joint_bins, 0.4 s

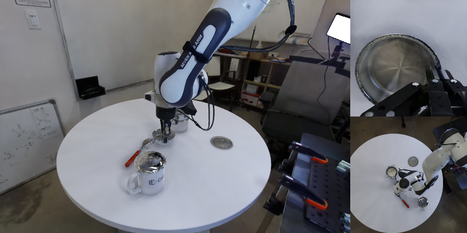R joints 7 47 0 -105 -1 153 -39, 624 78 40, 1 0 -100, -74 68 -1, 3. Camera 243 527 463, 53 -71 -47, -79 -62 5

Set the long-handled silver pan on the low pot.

119 96 122 125 135 99 135 0
